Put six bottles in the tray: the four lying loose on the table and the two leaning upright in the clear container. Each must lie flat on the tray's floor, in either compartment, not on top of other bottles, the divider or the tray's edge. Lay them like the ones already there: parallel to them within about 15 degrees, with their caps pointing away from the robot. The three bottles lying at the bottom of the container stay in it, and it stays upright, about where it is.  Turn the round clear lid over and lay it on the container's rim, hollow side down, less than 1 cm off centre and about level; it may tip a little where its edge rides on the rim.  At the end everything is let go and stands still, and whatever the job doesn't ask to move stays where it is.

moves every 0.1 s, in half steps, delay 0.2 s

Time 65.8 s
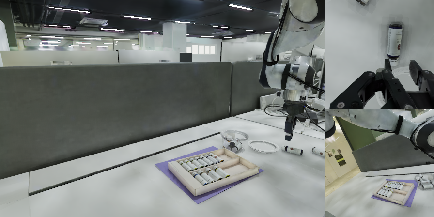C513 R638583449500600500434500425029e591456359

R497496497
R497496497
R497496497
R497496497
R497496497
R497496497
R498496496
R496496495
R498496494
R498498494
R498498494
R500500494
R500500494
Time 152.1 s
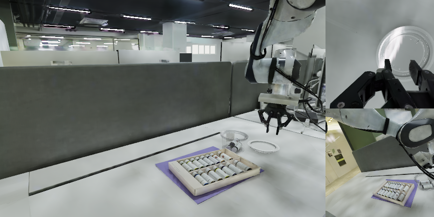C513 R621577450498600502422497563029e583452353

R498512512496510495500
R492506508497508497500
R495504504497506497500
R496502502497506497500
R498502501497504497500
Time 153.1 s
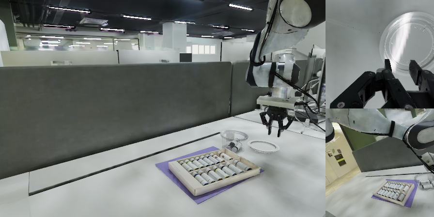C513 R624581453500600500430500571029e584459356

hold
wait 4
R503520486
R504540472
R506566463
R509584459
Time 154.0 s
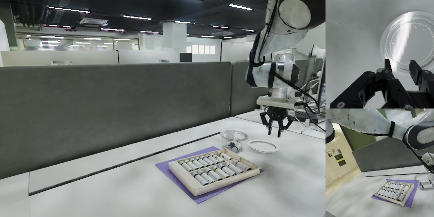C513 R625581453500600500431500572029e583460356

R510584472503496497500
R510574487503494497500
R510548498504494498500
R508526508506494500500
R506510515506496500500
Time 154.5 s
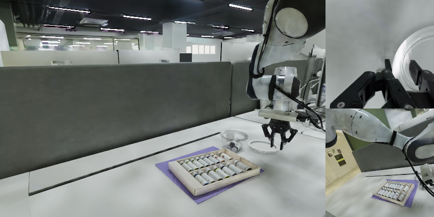C513 R625594446500600497431502573029e582464357

R504504516507496501500
R504504514505496502500
R505506513504496500500
R504504509504496500500
R500502506
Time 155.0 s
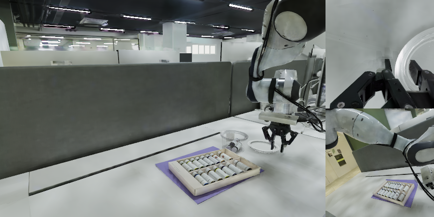C513 R625596446501600498431502572029e582465358

hold
R496498500
R497498499
R499496498
R499496498
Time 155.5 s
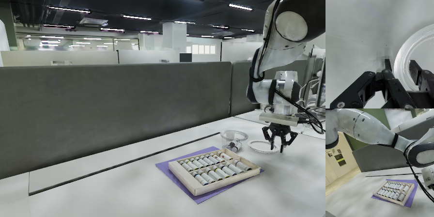C513 R626597448501600500430500571029e583466358

R499496498
R498496496
R498498496
R500498496
R500500496
R500500496
R500500496
R500500496
R500500496
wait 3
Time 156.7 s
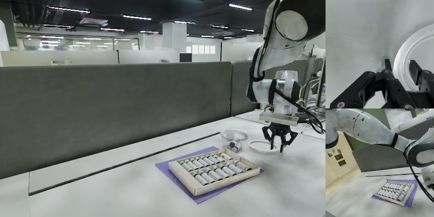C513 R626596447500600500430500571029e583465358

hold
R500500500500500500471
R500500500500500500471
R500500500500500500473
R500500500500500500483
R500498500500500500491
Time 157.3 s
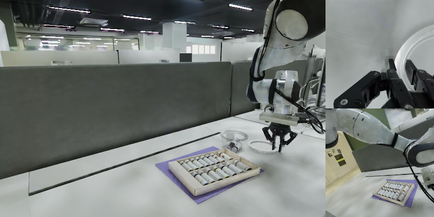C513 R626596447500600500430500572013e583465358

hold
R502478499
R504458500
R506414500
R510376498
R493346488
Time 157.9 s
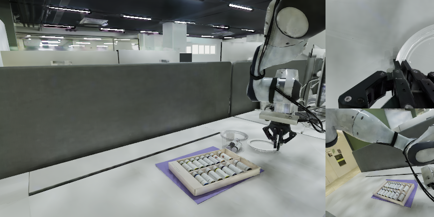C513 R626594448500600501430499571003e583463357

R473332481
R420370468
R377414458494504500496
R348464452495504498497
R344498452494506496496e420498433
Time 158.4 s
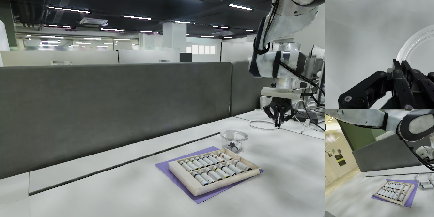C513 R622568449499600502428497570003e582449350

R383532462495506493497e428524456
R425554475497508493497
R471564493500508494497
R500570506501508493497
R512552514503508492497
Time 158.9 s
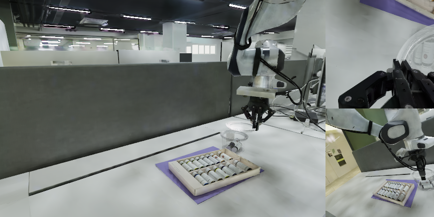C513 R595570440497600499427499569003e572446340

R512534519504506494497
R507516523505506496497
R502508525504506498497
R500504526504506498497
R500504526504506498497
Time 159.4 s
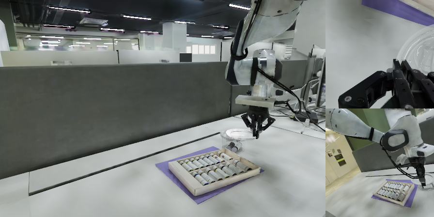C513 R596577439500600498428501570003e570450341

R500506522504504498497
R502508514
R503506507
R504504505
hold
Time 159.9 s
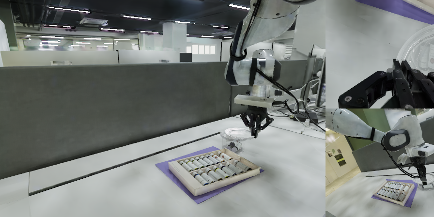C513 R596577441499600500429500571003e570452342

hold
hold
R501498497
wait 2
R500498496
R500498496
R498498496
R498498496
R498498496
R498498496
R498498496
R498498496
R498500496
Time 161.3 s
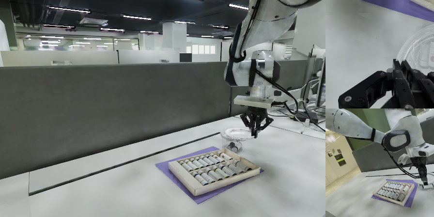C513 R596577442500600500430500571003e569453342

R498498496500500500538
R498498496500500500538
R498498496500500500536
R498498496500500500527
R499476498500500500519
R499456498501500502510
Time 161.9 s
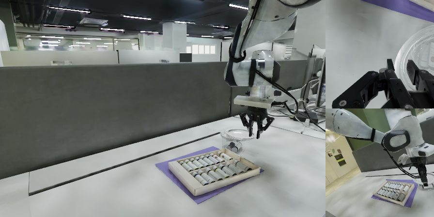C513 R596577442500600500430500571026e569452342

R505454491515500515500
R508460482528500532500
R515470472541498548500
R518476465551498555500
R517478463554496558500
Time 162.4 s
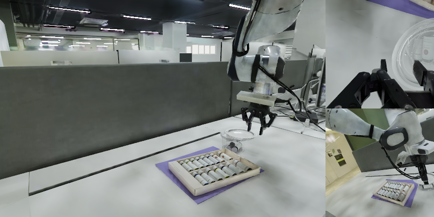C513 R597573443494599509431489571040e571448340

R517472469557496559500
R512472478560496557500
R511476485562496556500
R507486491562494556500
R506498493562496555500
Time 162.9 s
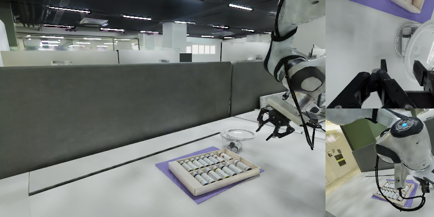C513 R601574437461583541444444561040e586437342

R509506496563498552500
R512518497562500550500
R506526504557500548500
R500532511553500545500
R488532524546500537500
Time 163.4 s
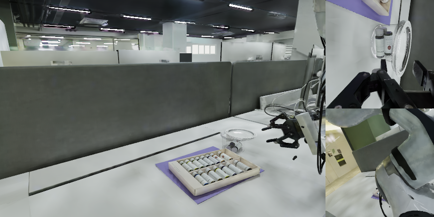C513 R602572434436542565472409532040e599441352

R479528539539500531500
R470520547526498522500
R467512551519498514500
R467506551511498506500
R470500547509500505500
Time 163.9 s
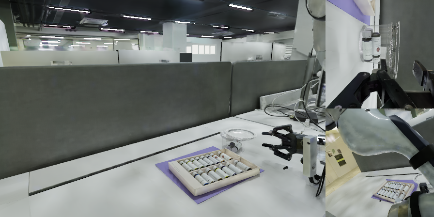C513 R600577435431512571493401510040e607458364

R473500544505500502500
R476506540
R483510531
R488512524
R493514516
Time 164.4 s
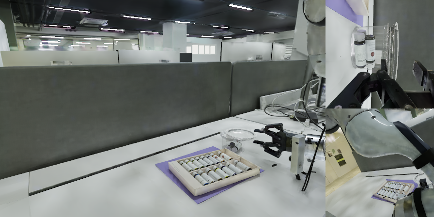C513 R595575442430507571495400505040e606460365

R497514514
R496514512
R496514512
R496510512
R499506509
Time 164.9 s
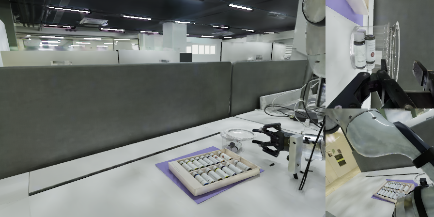C513 R594576443430507571494400505040e606461365

R502504506
R505500502
R505498502
R504498500
R503496501
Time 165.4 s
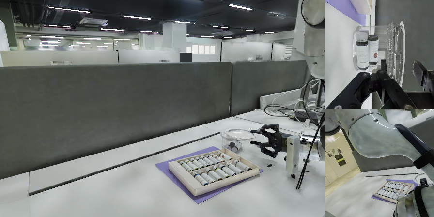C513 R593577444430508571494400505040e606462365

hold
hold
hold
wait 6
R499498498500500500460
R499498498500500500460
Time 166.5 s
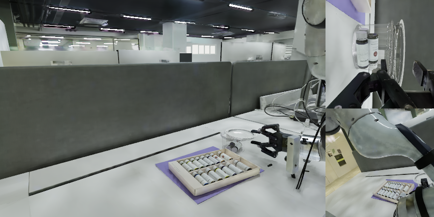C513 R594577444430508571495400505040e606462365

R499498498500500500462
R499496498500500500471
R499496498500500500480
R499496498500500500487
R499498498500500500487
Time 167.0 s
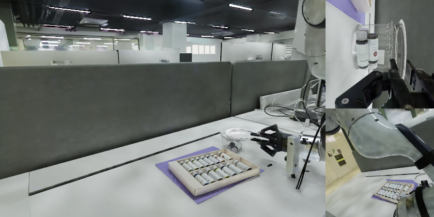C513 R594577444430507571495400505013e606462365

R501498497500500500487
R500478496
R500456496
R497436497473504524490
R493422499447506546490
R491422499425508564490
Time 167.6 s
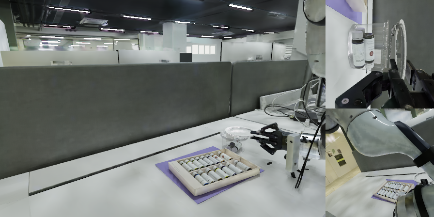C513 R594574445431507572497400506013e606459364

R487424499414510575490
R488438498409512583490
R490454498407512588490
R492470497406514591490
R495482498406514593490
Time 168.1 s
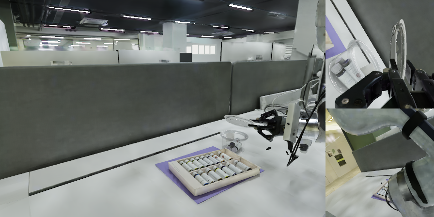C513 R591562446431511571538422549013e609446358

R494492500406516593490
R493496503406516593490
R493504503406516591490
R492508506406516591490
R492512508406516591490
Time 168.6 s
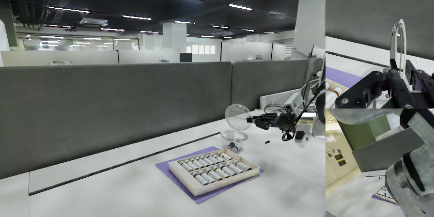C513 R590558447431512571571495570013e614440355

R491516510404516592490
R490522513403518590490
R491528515403518590490
R489534515408518586490
R490540517411518582490
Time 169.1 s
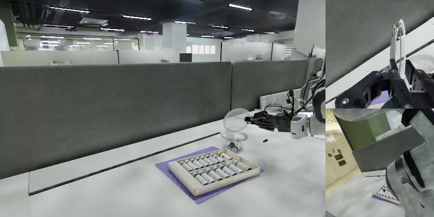C513 R588560448431515571558571540013e618440355

R491550515425516570490
R493560514439512556490
R496568510463506535490
R498570510478502520490
R499566507489500511490
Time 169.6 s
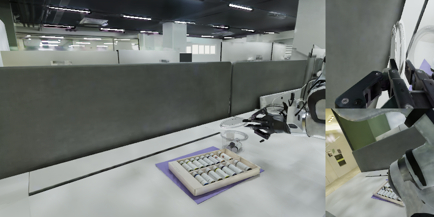C513 R587564449432519571520598493013e621441356

R499558507494498507490
R502542504
R504530500
R509520496
R511516491
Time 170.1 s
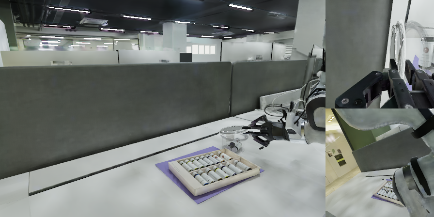C513 R587571449432520570515598486013e622446359

R510516492
R505516491
R503516492
R499516492
R499516492
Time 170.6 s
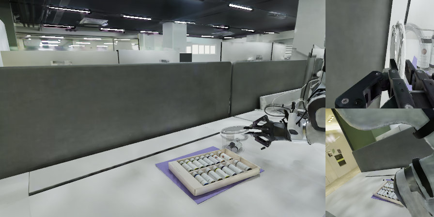C513 R589571449432520571515598486013e623446360

R499516492
R500516494
R500516496
R501514497
R502512499
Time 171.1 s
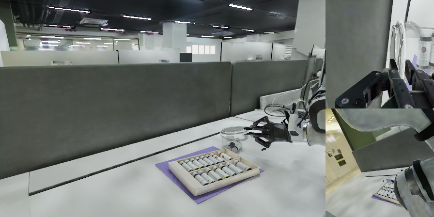C513 R588572448431519570513598486013e623447360

R501510502
R501508502
R501506502
R500506500
R500506500
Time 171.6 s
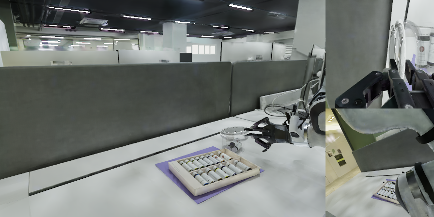C513 R589573448431518570512598487013e623448361

R500504500
R500504500
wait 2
R498490501
R499478503
R490476513
R482476525
R482484525
R484492519
R492498512
R499502509503504503490
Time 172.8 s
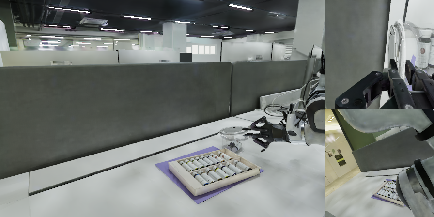C513 R587573450430521569514598485013e622449361

R507498506504504505490
R512490502506504504490
R514484498506504504490
R518482492506504504490
R518482492506504504490
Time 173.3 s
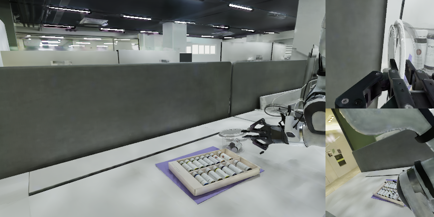C513 R587576450430522568515598484013e621450361

R517482493506504504490
R514482492506504504490
R512482493506504504490
R512482493506504504490
R512482493506504504490
R510482494506504504490
R507484497505502502490
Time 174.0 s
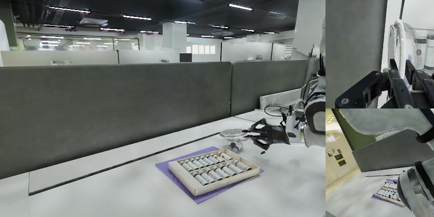C513 R588576450430522568515598484013e621450361

R502484499
R497484503
R493484505
R493484505
R493488505
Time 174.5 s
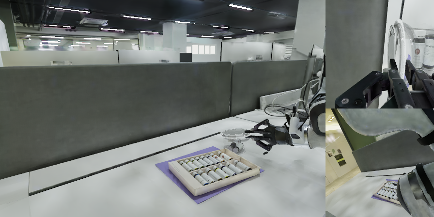C513 R590575448431520569514598485013e623450361

R494492502
R496498502
hold
R500504500
R500504500
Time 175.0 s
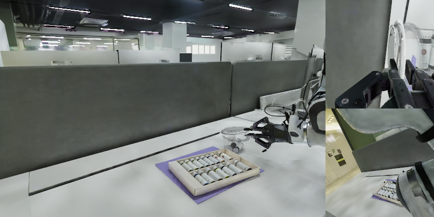C513 R589573449431519570513598487013e623449361

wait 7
R501502502500500500514
R501502502500500500508
R501502502500500500508
hold
R507502495
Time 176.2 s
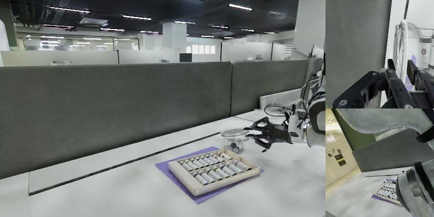C513 R589573449431519570513598486020e623448361

R512504488
R520502481
R525500472
R525486470497498499500
R522472469494498496500
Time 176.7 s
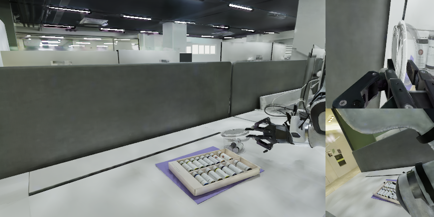C513 R591574448432520570514598486021e623448360

R513454475492496492500
R504442479488494488500
R486446497486494488500
R468454511485494491500
R450470525487494495500
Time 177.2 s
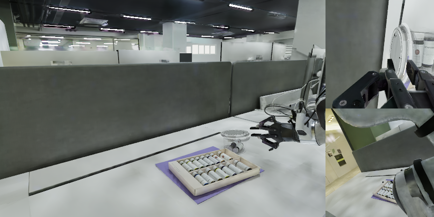C513 R594571446434523571517597484021e624444358

R440484533490494498500
R454504530491496499500
R469518526494500500500
R488530514494500500500
R500536506494500500500
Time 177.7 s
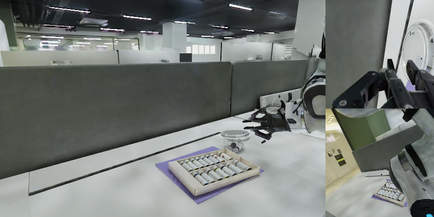C513 R587565450433527569521596482021e620440355

R505538502
R509534501
R508530503
R509528505
R508520508
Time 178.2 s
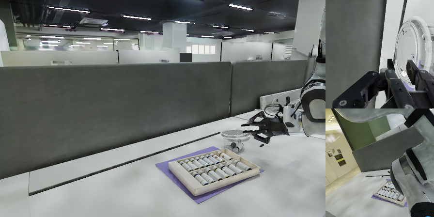C513 R586570450433529568521596480021e619442357

R506514510
R506514508
R506514508
R505514507
R505514507
R504514505
R503514503
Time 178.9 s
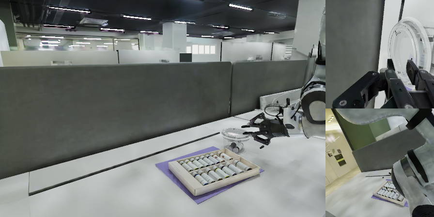C513 R587571450433529568521596480021e619443357

R502514499
R501512497
R501512497
R501512497
R502494495
R504474494
R523454473490500491500
R543436452483500485500
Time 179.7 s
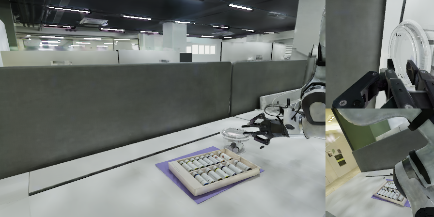C513 R587571451432528568520596481021e619443358

R544426439481498484500
R538420435481498486500
R518434445485498491500
R501452454489498494500
R490470465490498498500
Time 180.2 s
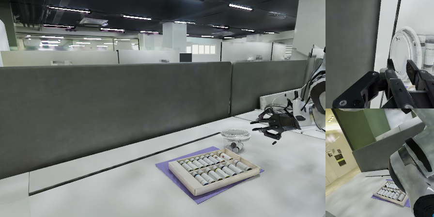C513 R596566447436536567527593475021e620436352

R488482470491496499500
R487484475493496499500
R491484478493496499500
R493482483
R495482489
